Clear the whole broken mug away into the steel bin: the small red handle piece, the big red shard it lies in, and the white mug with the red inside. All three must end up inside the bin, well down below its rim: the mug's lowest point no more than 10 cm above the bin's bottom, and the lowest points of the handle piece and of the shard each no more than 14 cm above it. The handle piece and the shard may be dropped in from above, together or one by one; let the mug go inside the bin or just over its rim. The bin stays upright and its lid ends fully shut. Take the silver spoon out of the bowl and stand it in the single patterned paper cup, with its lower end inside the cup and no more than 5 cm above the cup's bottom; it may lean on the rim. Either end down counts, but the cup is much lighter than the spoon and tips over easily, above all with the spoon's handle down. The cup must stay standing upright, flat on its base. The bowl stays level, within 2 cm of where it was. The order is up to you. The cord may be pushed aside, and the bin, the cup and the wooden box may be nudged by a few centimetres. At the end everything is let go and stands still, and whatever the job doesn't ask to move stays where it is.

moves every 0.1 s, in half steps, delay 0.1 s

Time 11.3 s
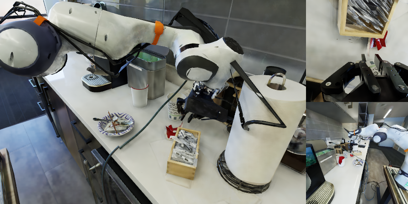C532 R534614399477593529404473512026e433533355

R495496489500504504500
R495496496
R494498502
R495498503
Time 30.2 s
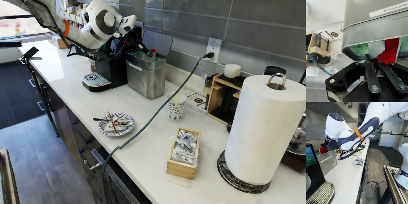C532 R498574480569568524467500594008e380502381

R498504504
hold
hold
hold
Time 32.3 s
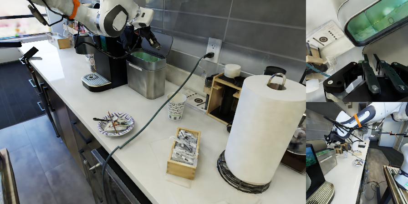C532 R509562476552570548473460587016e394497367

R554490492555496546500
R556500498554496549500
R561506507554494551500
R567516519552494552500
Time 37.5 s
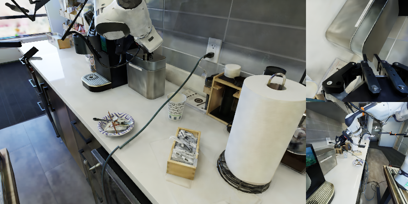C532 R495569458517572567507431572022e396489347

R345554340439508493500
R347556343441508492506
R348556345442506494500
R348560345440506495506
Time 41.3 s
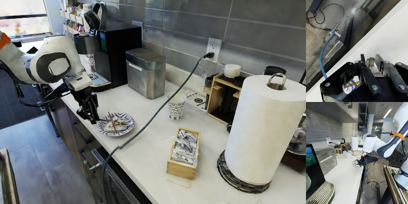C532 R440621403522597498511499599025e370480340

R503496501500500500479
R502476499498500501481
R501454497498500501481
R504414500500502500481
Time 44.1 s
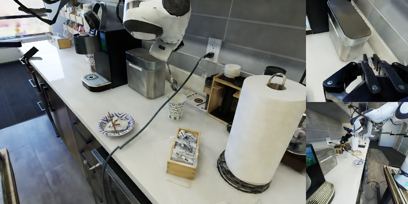C532 R513562443499562578595476521019e408495343

R490494514506498506490
R493498511503498505490
R495502508
R499502506
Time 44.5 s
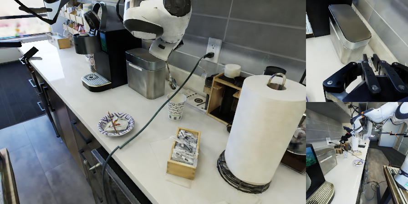C532 R512561444497560580595478521019e408495343

hold
hold
hold
hold
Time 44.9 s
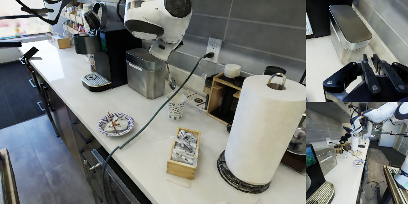C532 R512561445496560580595478521019e409495343

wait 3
R503518493
R510534489
R515550483
R518560479
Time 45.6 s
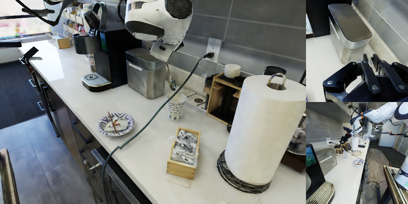C532 R512563444496560580596479521019e409496343

R521564477
R521564477
R522564474503498493490
R524566475503498493490
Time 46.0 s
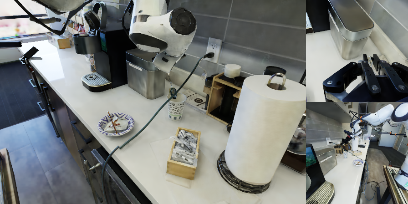C532 R514572441495561579596481521019e413499344

R523574476503500493490
R522582479503500493490
R518576484502500492490
R516566488502500492490
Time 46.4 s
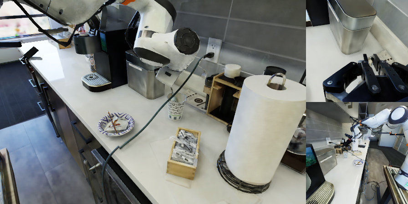C532 R517583438494560580596481521019e417502344

R514552491500500493490
R511540495500500493490
R511522495501502490490
R512510497501502490490
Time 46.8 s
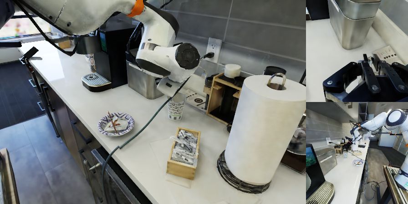C532 R517591437493560580596482522019e419505344

R511504498501502490490
R508502497502500492490
R508502497502500492517
R508502497502500492517
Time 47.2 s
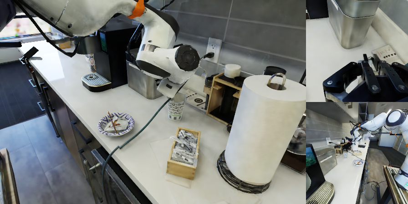C532 R518591437494560580596481521019e420505344

R506502498501500494517
R502504499501500497510
R499488487
R497472473
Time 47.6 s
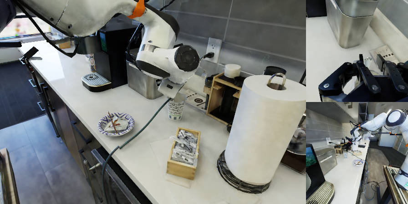C532 R519591437496560580595478521036e420505343

R498442459500500500508
R493412448500500500508
R486394447498498501506
R479390447
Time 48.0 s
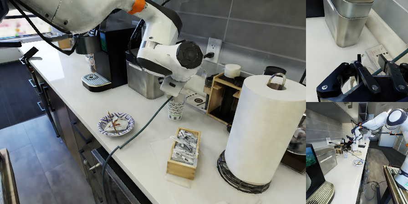C532 R522585432499559581595476519044e419503341

R473422460494496506500
R467460471494498509500
R468490480492498510500
R469506484490498511500
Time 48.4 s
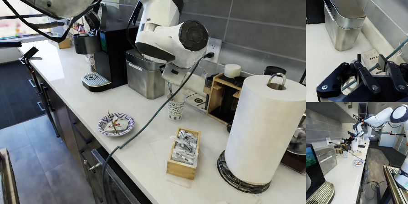C532 R523572429500557582594473519044e415499339

R473508484492498510500
R474504485492498510500
R480498487493498507500
R486496490493498504500
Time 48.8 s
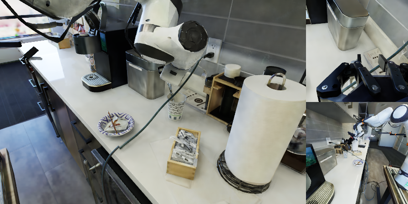C532 R520574428497558581595476520044e414499339

R491494494
R494498499
hold
R500504504
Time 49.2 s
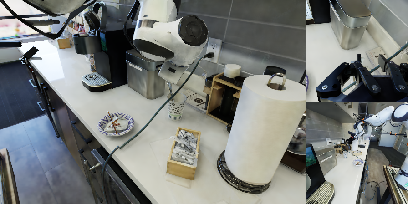C532 R519572426496560580595478521044e413497338

R504504502
R506502501
R506502501
R506502501
R506502501
R506502501
R504502502
R506502501
R506502501
R506502501
R506502501
R506500501
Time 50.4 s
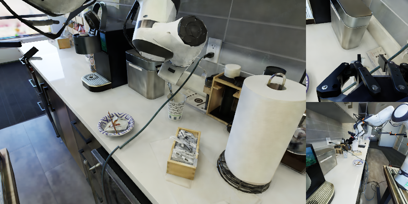C532 R518573426496560580595479521044e413497339

R506500501
R506498501
R504498502
hold
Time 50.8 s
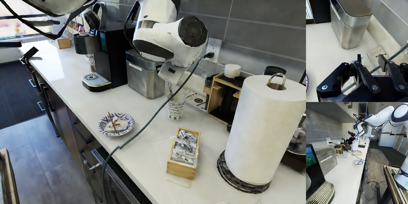C532 R519573427496560580595479521044e413498339

hold
hold
hold
hold
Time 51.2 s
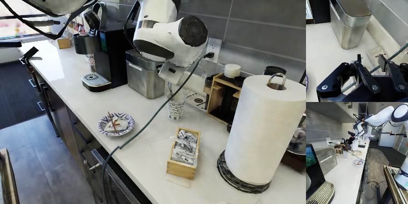C532 R519573427496560580595478521044e413498339

done
